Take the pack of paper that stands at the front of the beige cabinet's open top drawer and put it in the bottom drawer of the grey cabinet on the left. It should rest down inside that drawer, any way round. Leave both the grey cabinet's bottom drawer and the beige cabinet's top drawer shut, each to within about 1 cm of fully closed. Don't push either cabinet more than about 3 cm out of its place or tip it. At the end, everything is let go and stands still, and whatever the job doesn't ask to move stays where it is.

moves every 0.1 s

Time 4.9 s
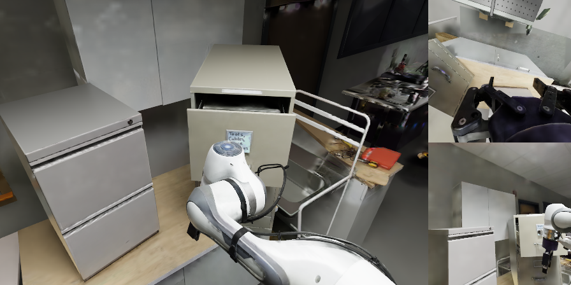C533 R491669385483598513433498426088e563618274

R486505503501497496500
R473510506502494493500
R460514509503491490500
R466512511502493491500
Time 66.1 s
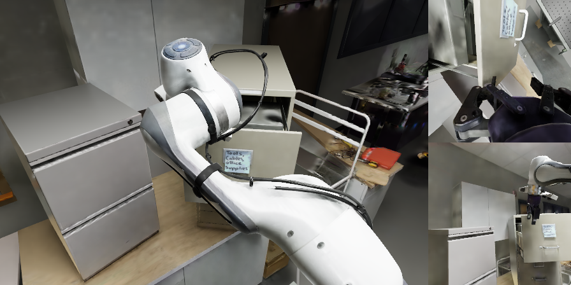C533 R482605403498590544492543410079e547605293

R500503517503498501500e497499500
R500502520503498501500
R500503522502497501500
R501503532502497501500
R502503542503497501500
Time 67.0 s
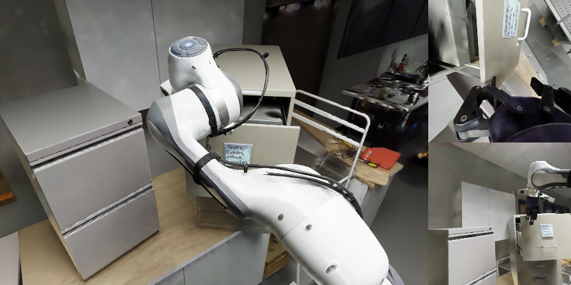C533 R484605414497589545491545411079e544603297

R506505571504498499500
R506505570505498499500
R507504569505498499500
R507504568505498499500
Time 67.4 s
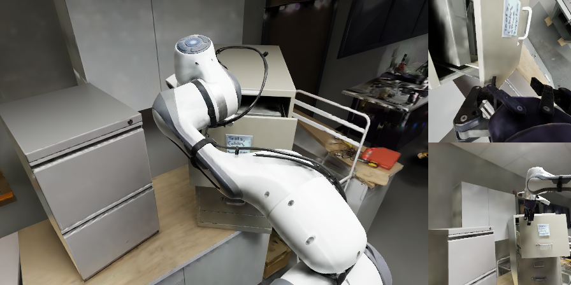C533 R485606427497588547491547412079e541601303

R507503567505498499500
R507504566505498499500
R507504566505498499500
R507504567505497499500
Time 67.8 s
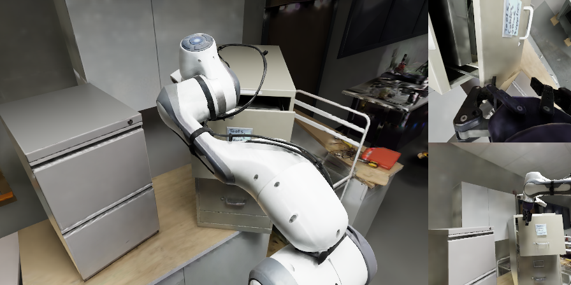C533 R487606439497587549490549413079e537600310

R507504567505497499500
R507504567505498499500
R507504566504498499500
R507504566504498500500
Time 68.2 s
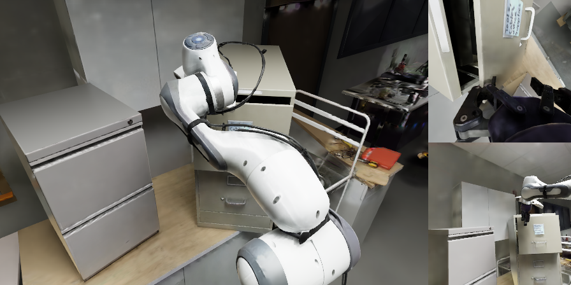C533 R488606451498586551491551414079e533600317

R506504561503498500500
R505503556503497501500
R505503551503497501500
R504502547503497501500
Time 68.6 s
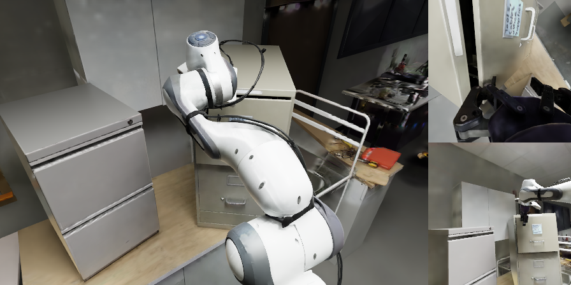C533 R490607460499586552491551415079e530600324

R503502539503498501500
R502502534503498500500
R502501530503497501500
R502501528503497501500
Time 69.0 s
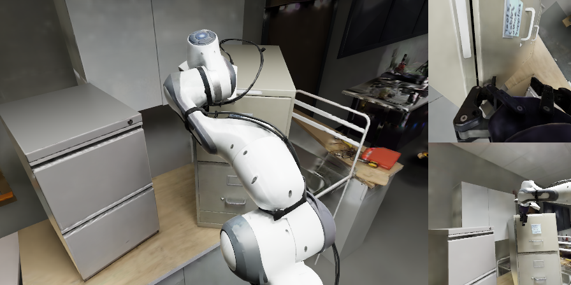C533 R490607466499585552491552415079e528601329

R502501526502497501500
R502501526503497501500
R502501526503497501500
R501501526502497501500
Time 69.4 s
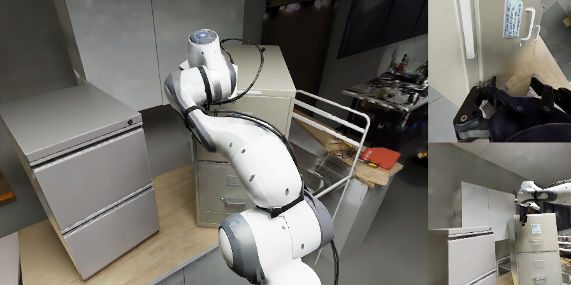C533 R491607467499585552491552415079e527601330

R502501526502497501500
R502501526502497501500
R502501526503497500500
R501501525503498500500
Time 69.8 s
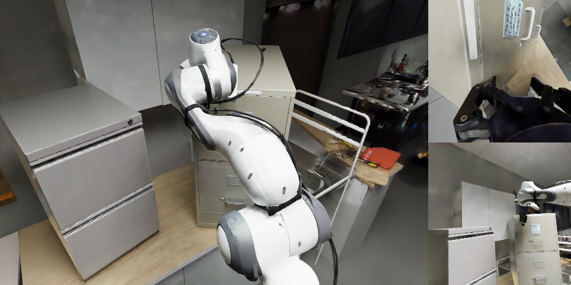C533 R491607469498586552491551415079e526602332

R502501527503498500500
R502501527503498500500
R502501527503497501500
R502502527504497501500
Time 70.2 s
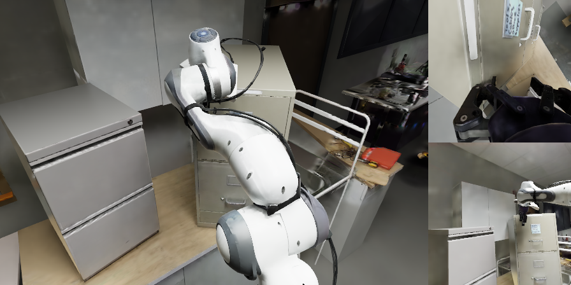C533 R491607469499586551491551414079e526602332

R502502527504497501500
R502502527504498500500
R502502527504498500500
R502502527504498500500
R502502527504498500500
R500500513504498500508
R498499498505498500508
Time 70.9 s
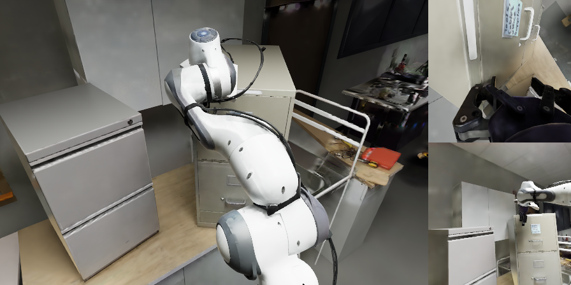C533 R490607468498586550491550414084e526602332

R498498493505498500507
R497489481507498501500
R496483467508498501500
R494471461510498501500
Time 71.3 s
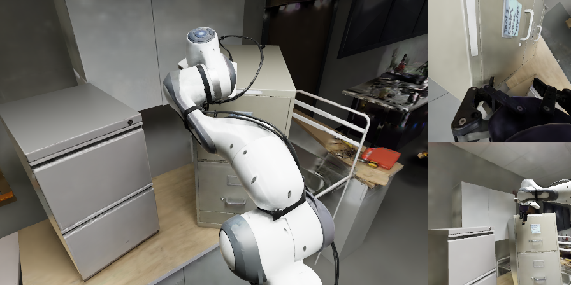C533 R490603465499584555492555417087e528601328

R494461459513499501500
R496472469510499502500
R498487481506498502500
R499502492503498501500
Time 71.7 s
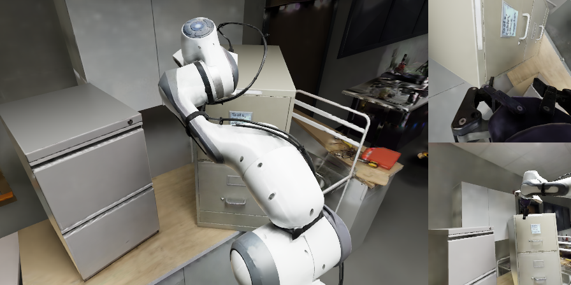C533 R489592456499579562492561421087e532600320

R499508499
R498509502
R498506501
R499504499
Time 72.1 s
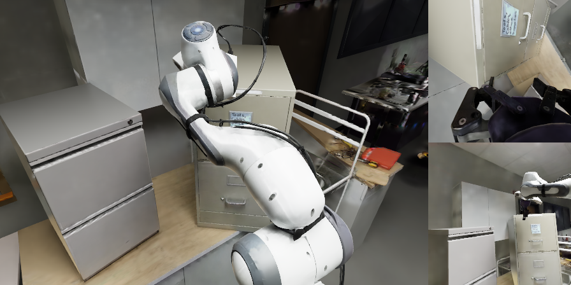C533 R488594457499578562493562422087e532600319

R501502497
R501500497
R501500498
hold
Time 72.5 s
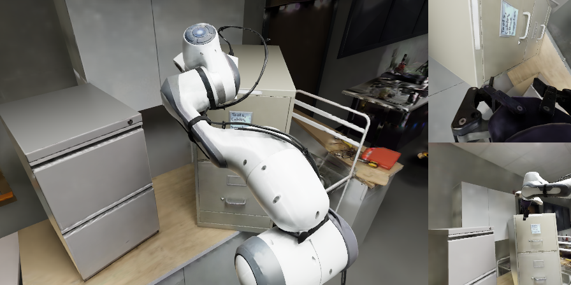C533 R489594456498578563493563422087e533600317

hold
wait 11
R500498501
R500498500
R500498500
